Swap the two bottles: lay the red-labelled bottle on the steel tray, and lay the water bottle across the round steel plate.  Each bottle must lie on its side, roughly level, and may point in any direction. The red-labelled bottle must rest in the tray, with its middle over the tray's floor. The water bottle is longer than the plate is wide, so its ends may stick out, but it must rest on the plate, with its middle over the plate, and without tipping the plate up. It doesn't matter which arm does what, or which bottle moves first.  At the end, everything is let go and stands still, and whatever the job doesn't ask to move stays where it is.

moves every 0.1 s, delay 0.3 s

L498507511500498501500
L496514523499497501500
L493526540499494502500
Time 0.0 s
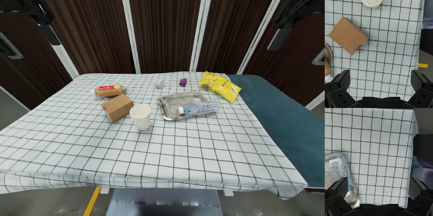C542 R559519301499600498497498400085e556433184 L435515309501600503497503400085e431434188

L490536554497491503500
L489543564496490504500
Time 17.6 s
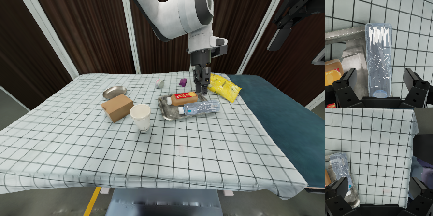C542 R559519301499600498497498400085e556433184 L540566341511590459498459409068e461459285

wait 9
L500513494501499501500
L502526488501498501500
L504540481501497501500
L506551478501496500500
L506548480501496500500
L506541485501497500500
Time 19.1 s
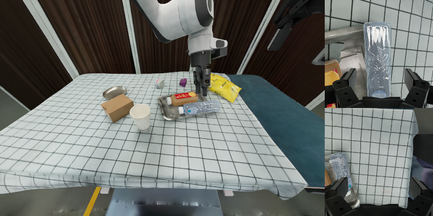C542 R559519301499600498497498400085e556433184 L540570339510590459498459409068e461459285

L504527492
L504515498501497499500
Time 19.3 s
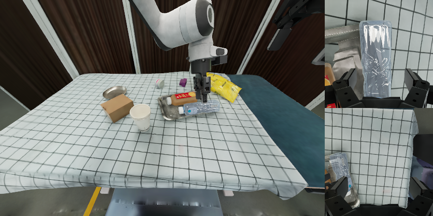C542 R559519301499600498497498400085e556433184 L541576335510590459499458409068e462460286

L503508502502497499500
L503506503502497499500
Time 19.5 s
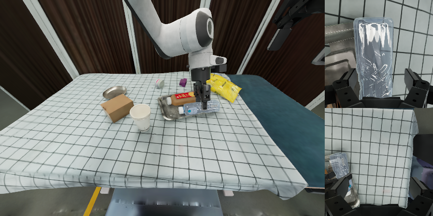C542 R559519301499600498497498400085e556433184 L541581333510590458499458409068e463461286

L503506502501498500460
L503506501501498500460
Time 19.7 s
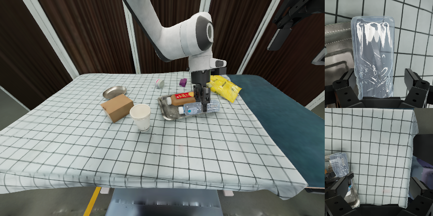C542 R559519301499600498497498400085e556433184 L541581333510590458499458409068e463461286

L502506500501498500460
L502506500501499500460
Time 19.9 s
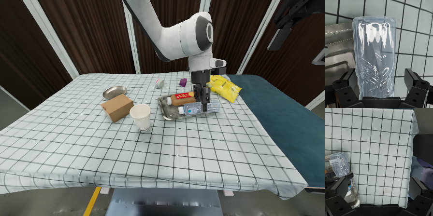C542 R559519301499600498497498400085e556433184 L541582333511590459500459409065e463461286

L502505497500499500460
L502505497500499500460
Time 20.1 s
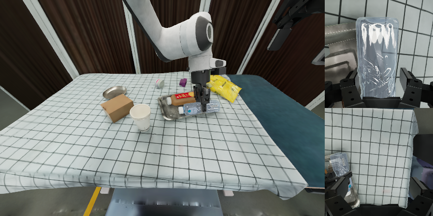C542 R559519301499600498497498400085e556433184 L541582334511591460501459409046e463461286

L502505497500499500460
L501505497
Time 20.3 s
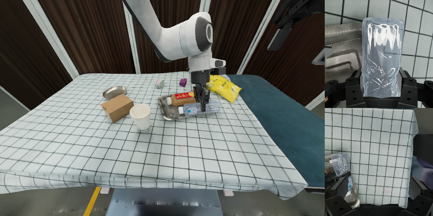C542 R559519301499600498497498400085e556433184 L541582334511591460501459409045e463461286

L501505497
L501505497
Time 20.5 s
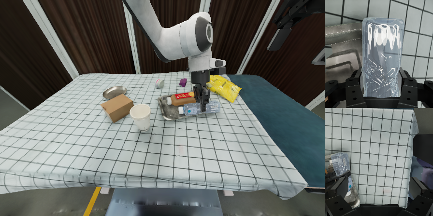C542 R559519301499600498497498400085e556433184 L541582334512591460501459409045e463461286

L501505497
L501505497
L501505497
L501505497
L501505497
L501505497
L501505497
L501505497
L501505497
L501494497
L501484497
L493466500501500500490
L484447504503500501490
L463443511505500502490
L443444516506500503490
L426458519506500504490
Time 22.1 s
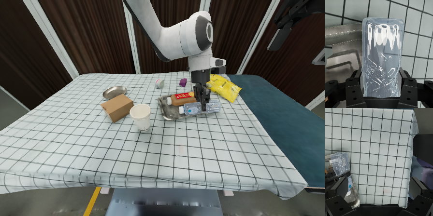C542 R559519301499600498497498400085e556433184 L541579335512591461501461408045e462459285

L417473520506502504490
L414484519506503504490
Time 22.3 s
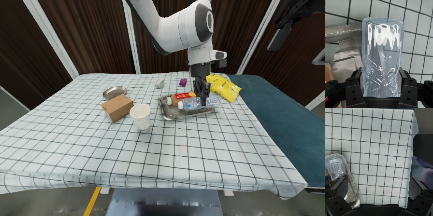C542 R559519301499600498497498400085e556433184 L537572339512593465503464407045e460455283

L416489519507503504490
L420491521508504503490
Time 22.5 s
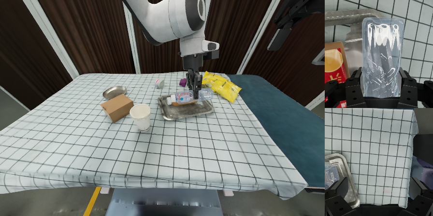C542 R559519301499600498497498400085e556433184 L526568343512594468505467406045e456451280

L423490522509504503490
L424489522509504503490
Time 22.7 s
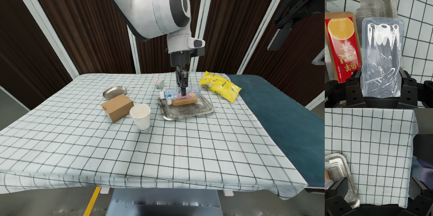C542 R559519301499600498497498400085e556433184 L514568347510595470506469405045e452448279

L424488522509504504490
L424488523509504504490
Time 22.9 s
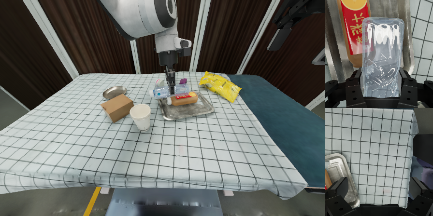C542 R559519301499600498497498400085e556433184 L503568351509596473507472404045e449446278

L424488523509504504490
L425489523509504504490
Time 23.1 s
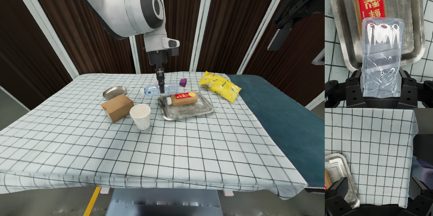C542 R559519301499600498497498400085e556433184 L492568355508597477507476403045e446444277

L425489523508504504490
L425489523508504504490
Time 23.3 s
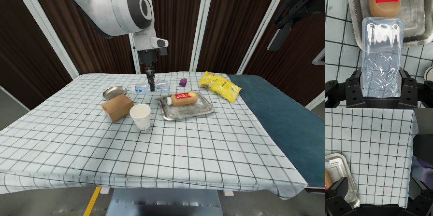C542 R559519301499600498497498400085e556433184 L481568360507598481508480402045e443443276

L426489524508504504490
L426489525508504504490
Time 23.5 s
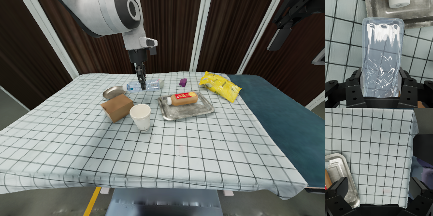C542 R559519301499600498497498400085e556433184 L470568364506599484508484402045e440443276

L426490525508504504490
L428496525508504504490
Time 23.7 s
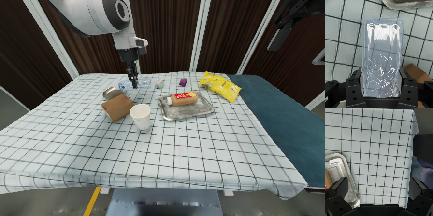C542 R559519301499600498497498400085e556433184 L459568368505599488509488401045e437443276

L429502526508504504490
L444516522506504503490
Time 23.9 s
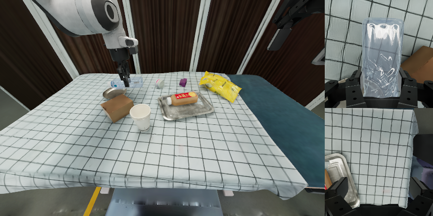C542 R559519301499600498497498400085e556433184 L448568372503600492509492401045e435443276

L458530519504504503490
L477533514502505502490
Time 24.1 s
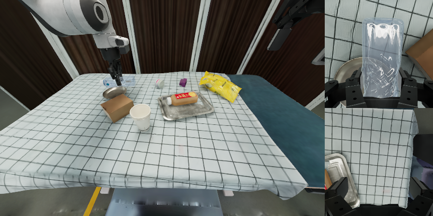C542 R559519301499600498497498400085e556433184 L437567375502600496510496401045e432443277

L490531512501505502490
L496518511501505502490
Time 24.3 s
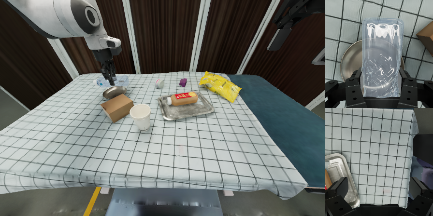C542 R559519301499600498497498400085e556433184 L429571377501600499510499401045e430444278

L497506511501504502490
L497497511501504502490
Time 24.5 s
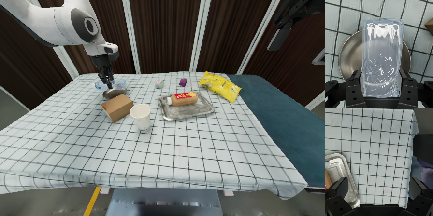C542 R559519301499600498497498400085e556433184 L427577377501600499510499400045e429447281

L497493511501504502490
L498492510501504502490
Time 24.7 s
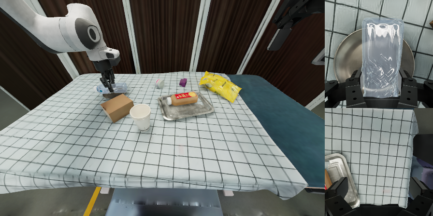C542 R559519301499600498497498400085e556433184 L427580377501600499509499400045e429448283

L498493509500504502490
L498495506500503501490
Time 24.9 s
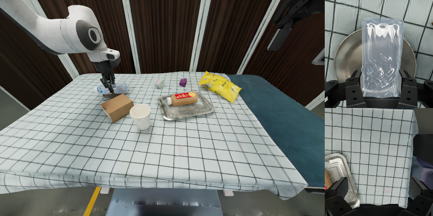C542 R559519301499600498497498400085e556433184 L427580378501600499509499400045e429449283

L499497503
hold
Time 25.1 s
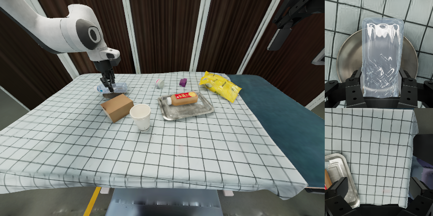C542 R559519301499600498497498400085e556433184 L426579379500600500508500400045e429449283

L500501498
L500501498
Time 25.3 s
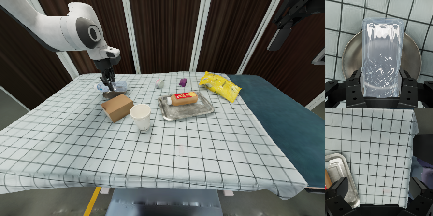C542 R559519301499600498497498400085e556433184 L426578381500600501507501400045e429449283

hold
hold
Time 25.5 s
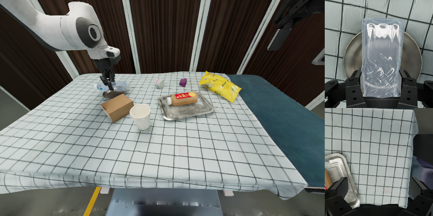C542 R559519301499600498497498400085e556433184 L426578380499600500506500400045e429449283

hold
hold
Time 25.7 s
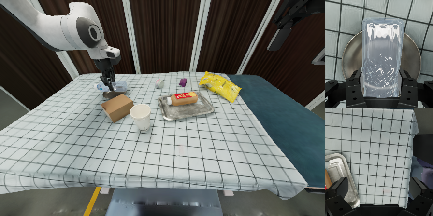C542 R559519301499600498497498400085e556433184 L426578380500600500506500400045e429449283

hold
hold
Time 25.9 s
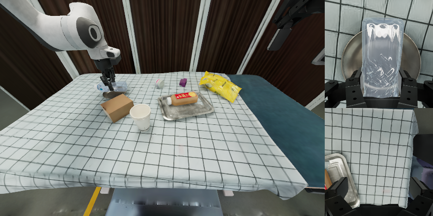C542 R559519301499600498497498400085e556433184 L426578380500600500506500400045e429449283

hold
hold
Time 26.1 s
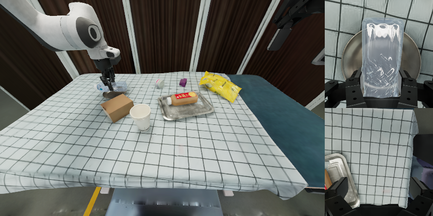C542 R559519301499600498497498400085e556433184 L426578380500600500506500400045e428449283

L501503499
L501506498
L501508497
L502510497
L501511498
L501512499
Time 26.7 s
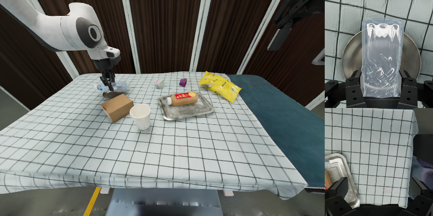C542 R559519301499600498497498400085e556433184 L426579380500600499506499400045e428449284

L500512500
L500512501
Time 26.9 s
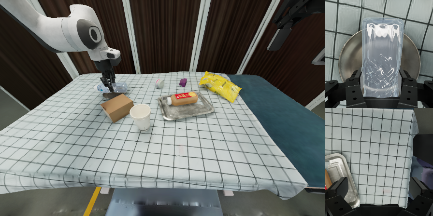C542 R559519301499600498497498400085e556433184 L426580379500600498506498400045e428450284

L500512501
L500512501
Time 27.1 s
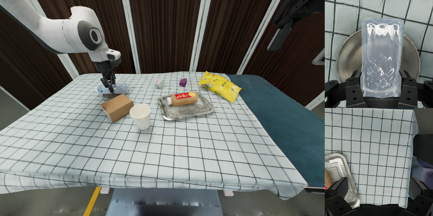C542 R559519301499600498497498400085e556433184 L426581379500600498506498400045e428450284

L500512501
L500512501
L500500500500500500490
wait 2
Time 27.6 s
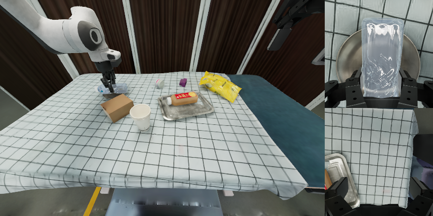C542 R559519301499600498497498400085e556433184 L426581379500600498506498400045e428450284

hold
L500500500500500500519
L500500500500500500519
L500500500500500500519
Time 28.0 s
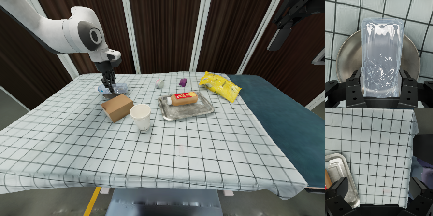C542 R559519301499600498497498400085e556433184 L426581379500600499506499400045e428450284

L500500500500500500513
hold
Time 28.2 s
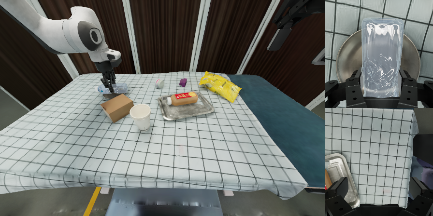C542 R559519301499600498497498400085e556433184 L426581379500600499506499400051e428450284

hold
hold
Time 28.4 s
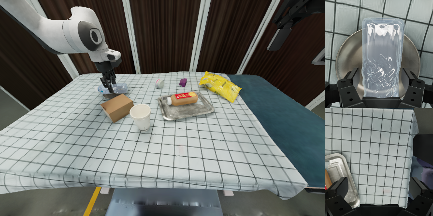C542 R559519301499600498497498400085e556433184 L426581379500600498506498400064e428450284

hold
hold
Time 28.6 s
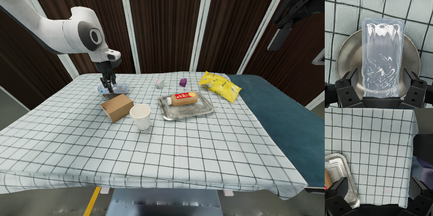C542 R559519301499600498497498400085e556433184 L426581379500600499506499400064e428450284

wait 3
L500490500
L500481500
L500465499500500500507
L500451497499500500507
L501441494499500500514
L501438492498500500509
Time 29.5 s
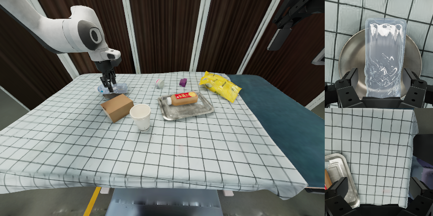C542 R559519301499600498497498400085e556433184 L426579381500600500506500400066e428449284

L502445490498500499512
L503454489498500499505
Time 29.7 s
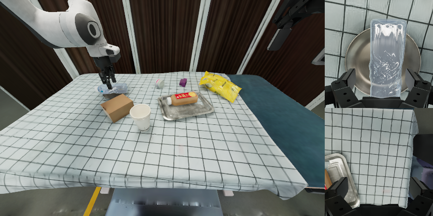C542 R559519301499600498497498400085e556433184 L426572382500600500506500400073e429447281

L503471490498500499505
L504484490
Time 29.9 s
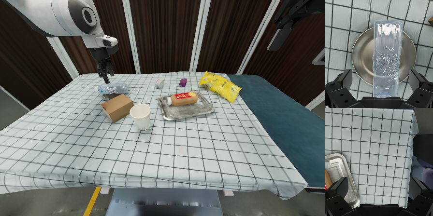C542 R559519301499600498497498400085e556433184 L425563382499600500505500400080e429444278

L504493490
L504497491
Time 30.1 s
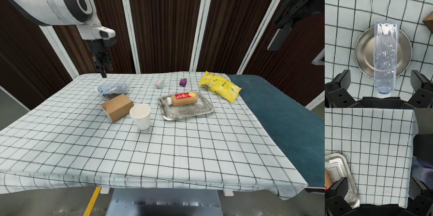C542 R559519301499600498497498400085e556433184 L425558382499600500505501400085e429442275

L504497491
L504497491
